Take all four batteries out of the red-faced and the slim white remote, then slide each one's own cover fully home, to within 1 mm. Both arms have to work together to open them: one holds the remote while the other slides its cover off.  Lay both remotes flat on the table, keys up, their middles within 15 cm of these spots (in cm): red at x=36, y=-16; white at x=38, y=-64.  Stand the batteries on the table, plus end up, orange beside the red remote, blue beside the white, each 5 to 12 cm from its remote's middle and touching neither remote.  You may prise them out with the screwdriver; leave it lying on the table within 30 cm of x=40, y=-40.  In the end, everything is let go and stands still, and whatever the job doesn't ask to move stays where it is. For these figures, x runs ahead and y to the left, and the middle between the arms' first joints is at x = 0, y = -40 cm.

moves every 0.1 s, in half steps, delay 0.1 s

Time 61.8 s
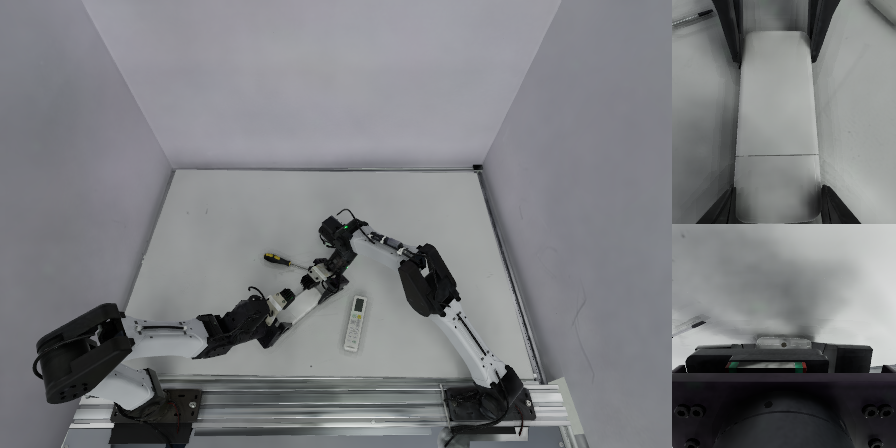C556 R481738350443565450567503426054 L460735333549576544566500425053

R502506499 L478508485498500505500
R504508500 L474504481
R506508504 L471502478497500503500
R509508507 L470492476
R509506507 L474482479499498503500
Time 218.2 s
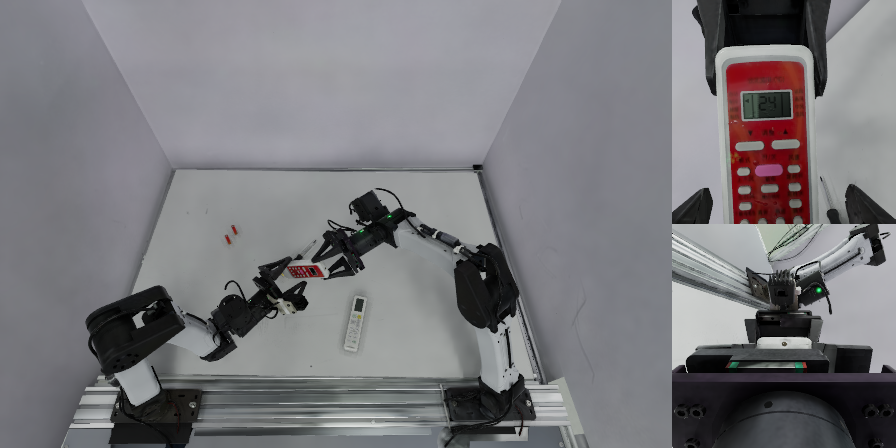C556 R487693349416524452457415532054 L471699352567499574537587467085

L506486504
L503492501
L500496500
hold
hold
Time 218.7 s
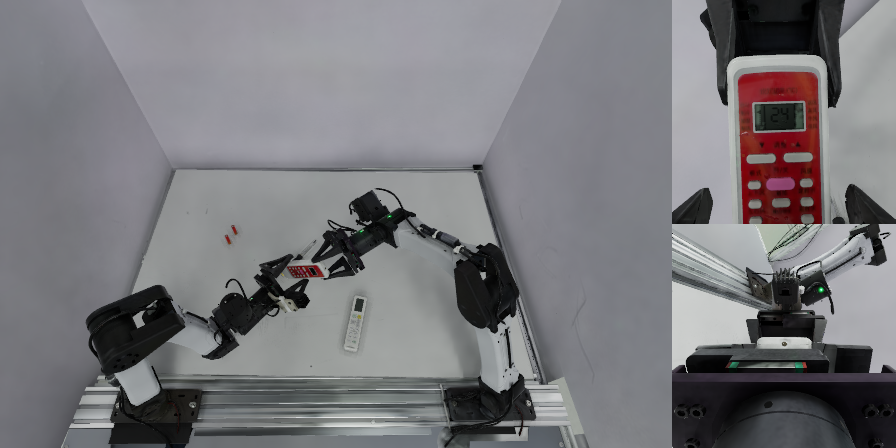C556 R487693349416524452457415532054 L472698353567498574538587468085

hold
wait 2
L500498500499500498460
L500500500500500500460
L500500500498500501460
L498496501500500500460
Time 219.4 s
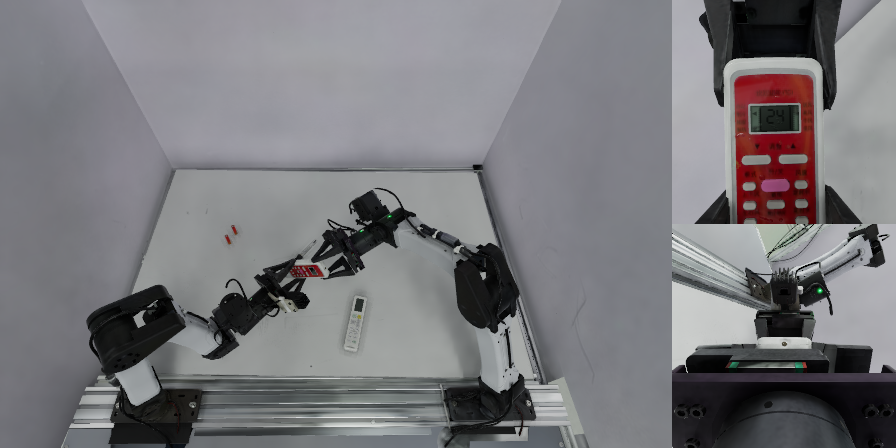C556 R487693349416524452458415532054 L472698352568498573538586468054

L498496501500498500460
L498496501500498500460
hold
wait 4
R500500500499500498533
R500500500499500498533
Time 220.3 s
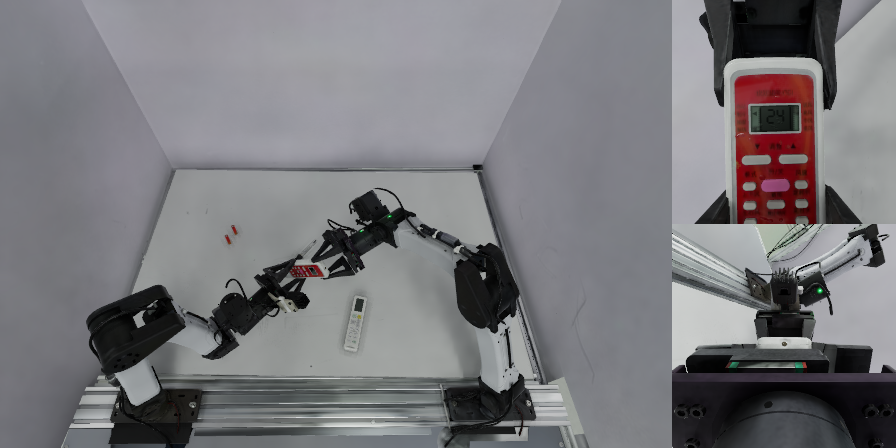C556 R487693349416524452458415532055 L472698352568498573538586467054

R500502500499500498531
hold
hold
hold
hold
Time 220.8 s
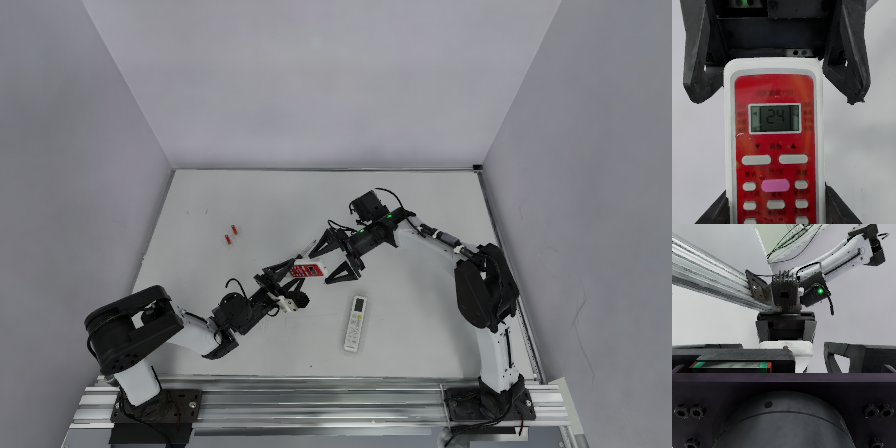C556 R488692348416524451457416533085 L472698353567498574538587468054

R502504499
R506504498500498500500
R524504494499496498500
R542504491496494495500
R559500505498496496500 L499504503497500499490
